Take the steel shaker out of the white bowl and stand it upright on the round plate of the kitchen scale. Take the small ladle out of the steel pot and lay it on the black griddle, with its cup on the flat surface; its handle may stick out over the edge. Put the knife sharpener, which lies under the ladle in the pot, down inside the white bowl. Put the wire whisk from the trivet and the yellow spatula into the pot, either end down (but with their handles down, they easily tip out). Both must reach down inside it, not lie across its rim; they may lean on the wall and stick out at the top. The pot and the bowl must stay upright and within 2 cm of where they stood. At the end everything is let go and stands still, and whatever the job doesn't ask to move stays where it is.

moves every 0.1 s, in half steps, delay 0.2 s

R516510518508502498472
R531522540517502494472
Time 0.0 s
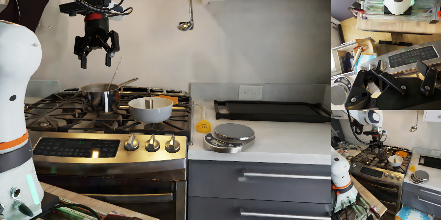C518 R445535458499592462408514536088e405431378

R546532556525504492475
R559540562529506489485
R561540561529506489495
R564540562529506489500
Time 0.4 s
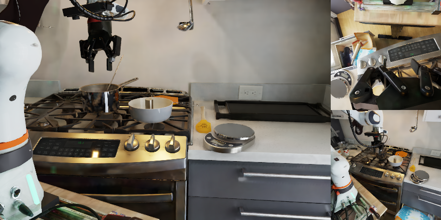C518 R449538464501596471408513537062e405431379

R565540564529506489500
R564538562529506489500
R566540563529508489500
R567540564530508491500
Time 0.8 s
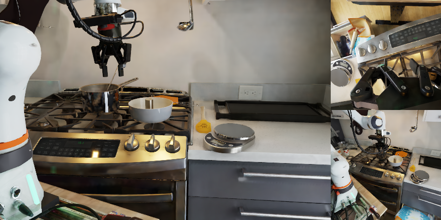C518 R457544474505599487410510541060e408431382

R565540564530506491500
R563540565530506491500
R561540566530506491500
R558538561529506494500
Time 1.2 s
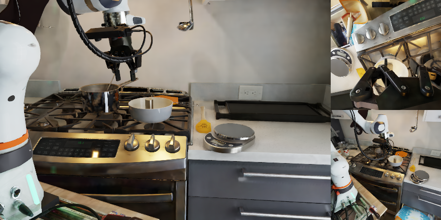C518 R466549485510599503411508545060e411431387

R543530544521506496500
R537526538518504498500
R533520534517504497500
R531516532517502497500
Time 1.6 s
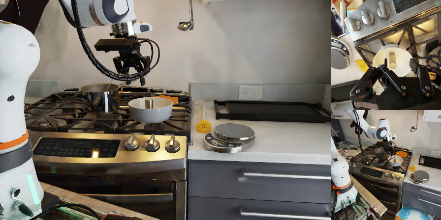C518 R473555493514598516413505548060e415432394

R529516529513502499500
R527514521512502500500
R525512518509500499500
R525508518509500499500
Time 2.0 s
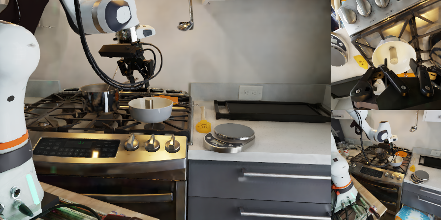C518 R476557498516596523414503550060e418432398

R522508517509498499500
R522508517508498498500
R522506517508498498500
R519504512
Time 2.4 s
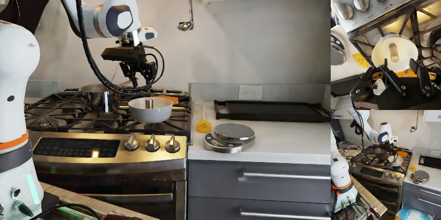C518 R478559500517595527414501551060e419433400

R516502507
R515500505
R514498503
R514498503
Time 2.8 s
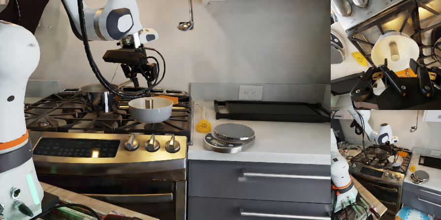C518 R479559501517594529414500551060e420434401

R512498504
R511500503
R507500503
R504500502
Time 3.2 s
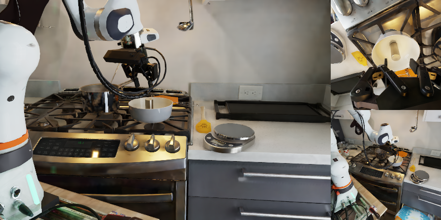C518 R480559501517594530414500550060e420434401

hold
hold
hold
hold
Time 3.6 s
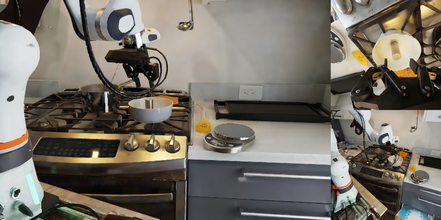C518 R481559502517594530413500550060e421434402

hold
R502528511
R502556522
R502556522
R502568527
R503566531
R502558529
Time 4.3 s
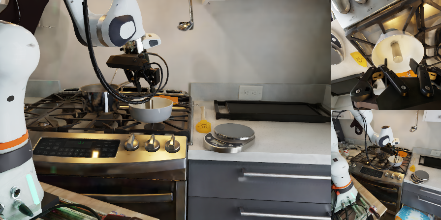C518 R482565503517594530413500550060e423436406

R502554529
R500546526
R500538523
R498526520
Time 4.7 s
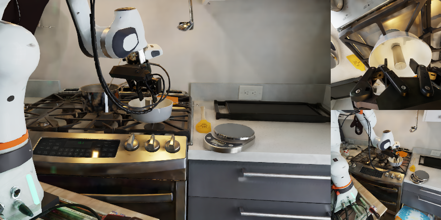C518 R483574506517594529413501550060e428439414

R497520518
R496516516
R493516516
R493518516
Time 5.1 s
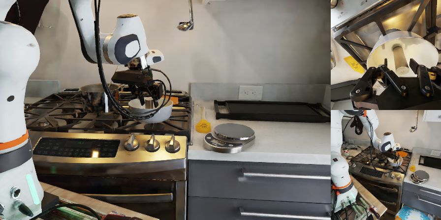C518 R484578507517594529413501550060e430442418

R493518516
R494516513
R493510511
R492504510
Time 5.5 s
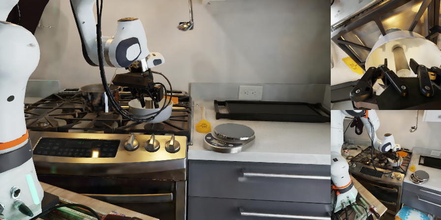C518 R484581508518594529413501550060e431443420

R492500510
R491498508
R493498507
R493500504
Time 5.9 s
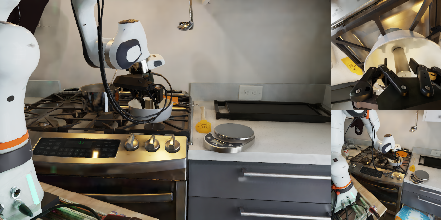C518 R484582509517594529413501550060e432444421

R497500502
hold
hold
hold
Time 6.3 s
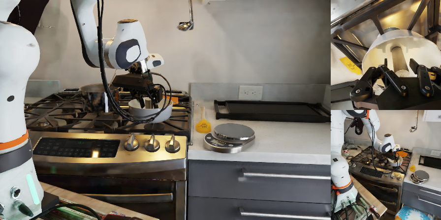C518 R484582510517594530413500549060e432444421

R499500498500500500460
R499500498500500500460
R499500498500498500460
R499500498500498500460
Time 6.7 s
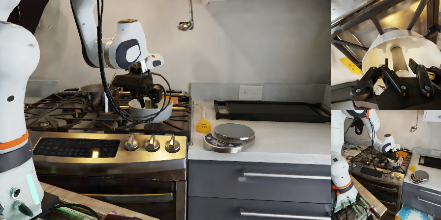C518 R484582510517594530413500550051e432444421

R499500498498498501464
R501500497498500501468
R502500496498500501468
R502500496498500501468
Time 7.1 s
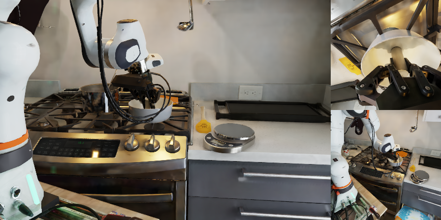C518 R483582510517594530413500550032e432444421

hold
hold
hold
hold
R499480498
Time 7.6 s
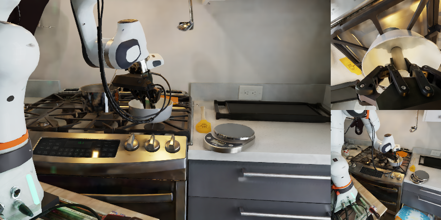C518 R484582510517594530413500550032e432444421

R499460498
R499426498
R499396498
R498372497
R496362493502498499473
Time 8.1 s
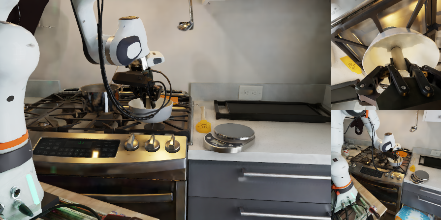C518 R484578510516594529413500550029e431442419

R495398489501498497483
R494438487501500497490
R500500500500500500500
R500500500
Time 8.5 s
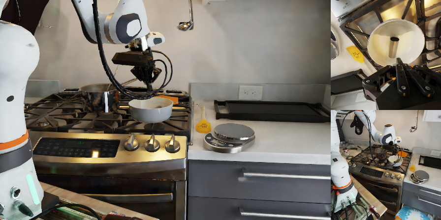C518 R484561511516594530413499550000e425437410

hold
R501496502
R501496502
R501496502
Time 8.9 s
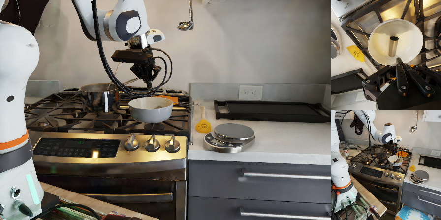C518 R484560511516594530413499550000e425437409

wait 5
R501508502493500504540
R503518505486502508540
R508534514476502515540
R515548521469504519536
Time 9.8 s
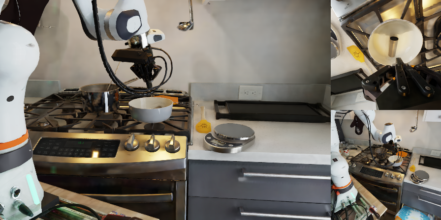C518 R484560511515595528413499550007e425437410

R520560530464506522526
R525570534460506522516
R529574536458506523507
R532576537457506522500
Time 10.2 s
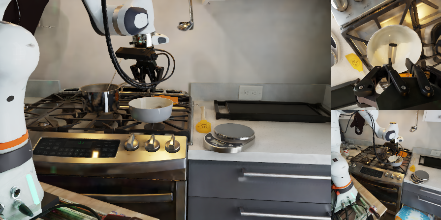C518 R483565511505599512414498550044e429440415

R532580537457506522500
R534582536458506519500
R530566531470506512500
R527564526480506505500
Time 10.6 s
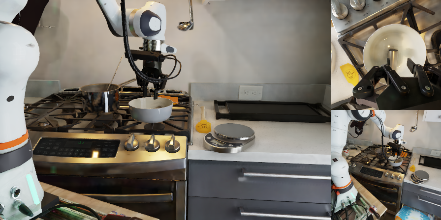C518 R484573514491599491415497552048e436450428

R522558517487504501500
R517552508488504500500
R515542505490504499500
R514536503493502497500
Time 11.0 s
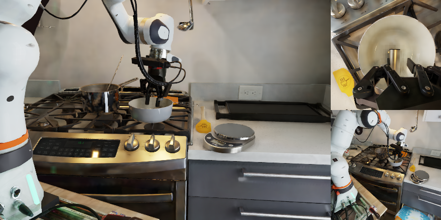C518 R485581516484597481416497553048e442461436

R513532502495502496500
R512530500495502496500
R511530498497502495500
R511530498497502495500
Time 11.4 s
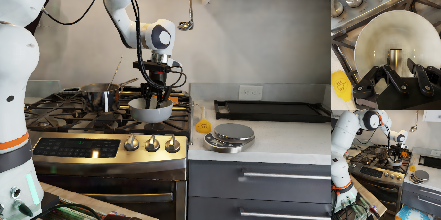C518 R485585516483596479416497554048e443464439

R509530499499502494500
R510526501499502494500
R511522503499502494500
R512518504500502493500
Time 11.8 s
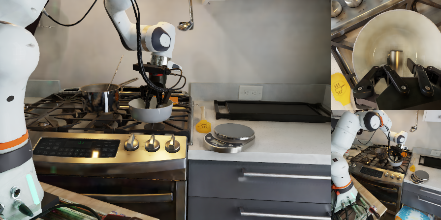C518 R485588515482596477416497554048e443465439

R513516506500502493500
R513516506500502493500
R513516506500502493500
R512514504500502493500
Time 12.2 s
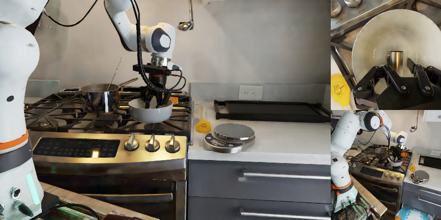C518 R485588515482596477416497554048e444465439

R509512504
R505506501
hold
hold
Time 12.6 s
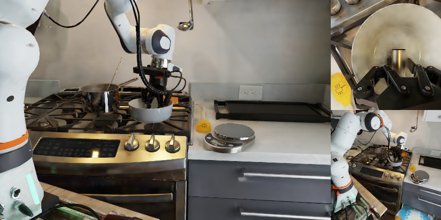C518 R486590515484596478416499555048e444466440

hold
hold
hold
R499498498498500501460
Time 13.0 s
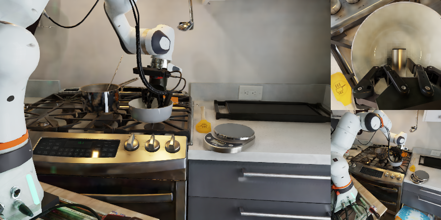C518 R486590516485596478416500555048e444466440

R499498498498500501460
R499498498498500501460
R499498498498500501465
R499500498498500501468
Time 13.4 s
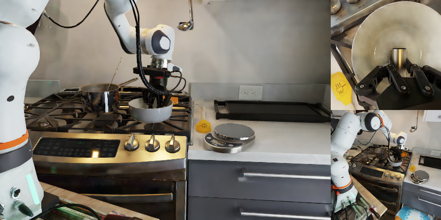C518 R487590516485596478416500555034e444466440

R499500498498500501468
R499500498498500501468
R499500498
hold
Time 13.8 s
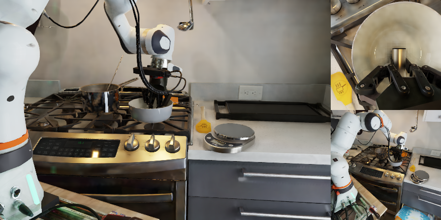C518 R487590516485596478416500555032e444466440

hold
hold
R498480497
R495462491
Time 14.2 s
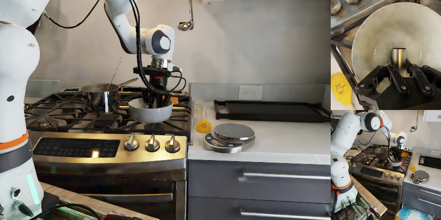C518 R487590516485596477416500555032e444466440

R490430487
R485402479
R482380474
R479372466
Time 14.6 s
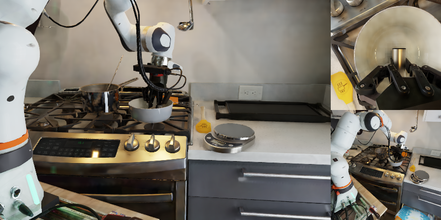C518 R486587516485596477416500555032e443465439

R479406466
R481444469
R483478473
R487498475
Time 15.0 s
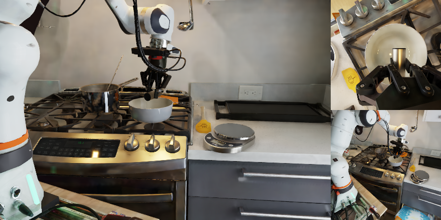C518 R486570515485596477416500555032e440458435

R489502478
R491498482
R493494488
R496492493
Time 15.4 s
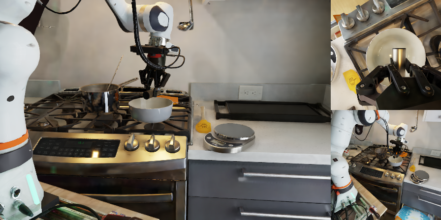C518 R484570513484596476416500555032e439456433

R499494498
hold
hold
R502504503
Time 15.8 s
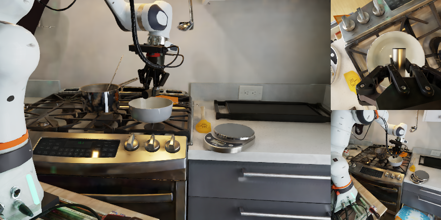C518 R484568511485596477416500555032e439454432

R502504503
R502504503
R502502503
R502502503
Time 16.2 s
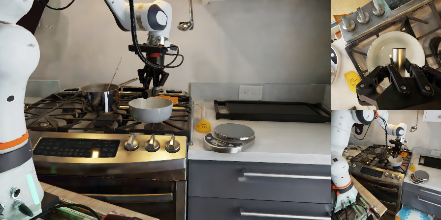C518 R484569511485596477416500555032e438454431

R502502503
R502502503
R502502503
R526498493513496499490
R551494480527494495490
R571488463538490493490
R575480447545488493490
R548476452537490499490
R541474452538490498490
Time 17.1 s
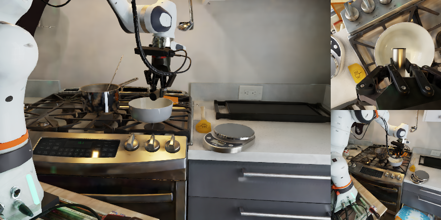C518 R493570511490599489415498552032e439452428

R542474458542488496490
R527480467536490497490
R535482462537488496490
R544482461542488493490
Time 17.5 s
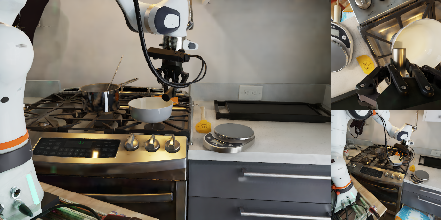C518 R505567505494600507412491548032e440446420

R533484470534490494490
R544486464537490491490
R550484467542488488490
R535486476534490491490
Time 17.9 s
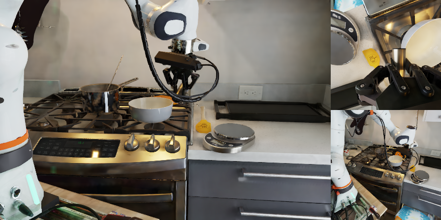C518 R513566500497597525410486542032e441444414

R546488467535490488490
R554488469541488487490
R566488469548486482490
R579494464550486481490
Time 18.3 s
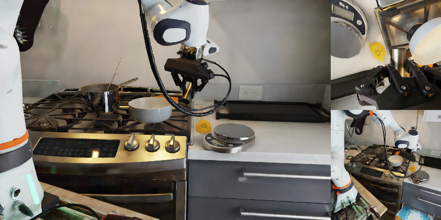C518 R521566497500591542408483535032e444443410

R587502466550488479490
R585508474552488478490
R588512486555488478490
R592512493555488478490
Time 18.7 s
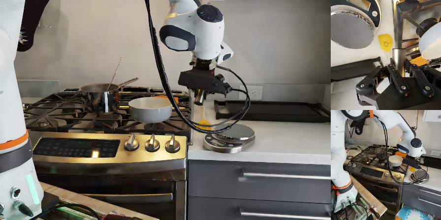C518 R532565489505578563405485526032e449444404

R596516495556488477490
R597518497557490474490
R599528498557492474490
R596534500554494474490
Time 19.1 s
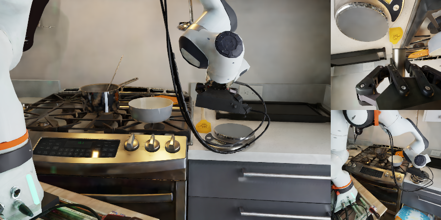C518 R543567485507559580402488517032e460450399

R579528506543498478490
R565534510535500484490
R551532514527500486490
R543528516523500488490
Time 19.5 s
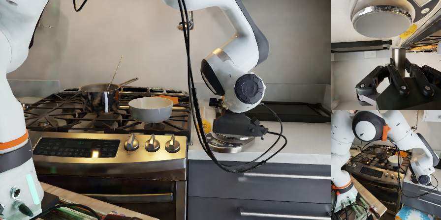C518 R554573482508539592401494511032e472461394

R539524514519502489490
R536520509517502490490
R530516507515504491490
R525512506512504493490
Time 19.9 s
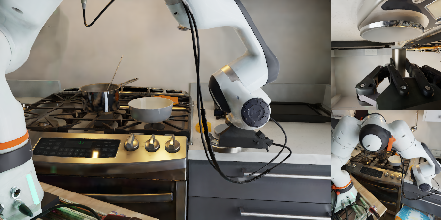C518 R557579482508532594401497510032e479469392

R520512506510504494490
R517510508509504495490
R517510508509502495490
R517506508509502495490
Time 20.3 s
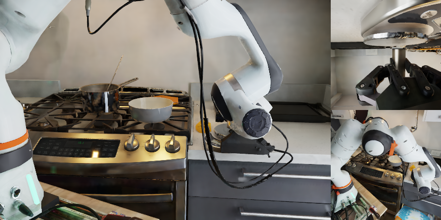C518 R559583482509530595401498510032e481473392

R514502508509502495490
R514498508509502495490
R513494506507502496490
R513492506507502496490
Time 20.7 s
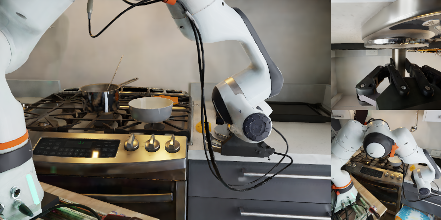C518 R559584482509529595401498510032e482474392

R513492506507502496490
R512494504507504496490
R508498502505502497490
hold
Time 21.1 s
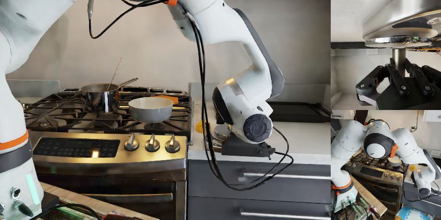C518 R560584483509527596401499510032e482475392

hold
hold
hold
hold
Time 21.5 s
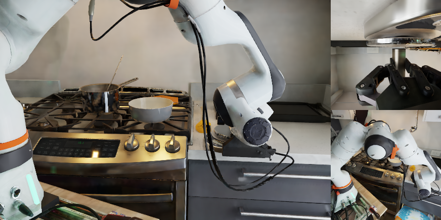C518 R561584483510526596401500511032e483476392

hold
hold
R497504499
R497508499
R497508499
R498508501
R498506501
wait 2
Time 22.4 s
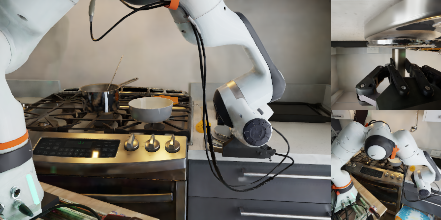C518 R561584483510525596401499511032e483476392

hold
R500502500500500500533
R500502500500500500533
R500502500500500500533
R500502500498500501525
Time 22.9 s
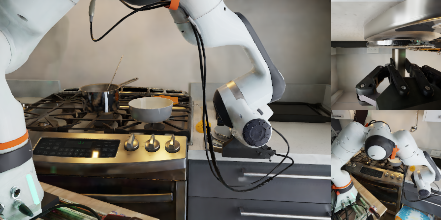C518 R561584483510525596401499511036e483476392

R500502500498500501515
R500502500498500501505
hold
hold
